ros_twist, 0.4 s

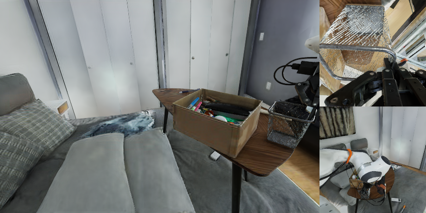R 253 -18 106, -17 51 -85, -91 -42 -7, 5. Camera 43 467 332, 86 -27 -43, -32 -95 -6

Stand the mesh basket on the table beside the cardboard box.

twist: {linear: {x: 0.000, y: 0.001, z: 0.000}, angular: {x: 0.00, y: 0.00, z: 0.02}}
gripper: {position: 0.000}
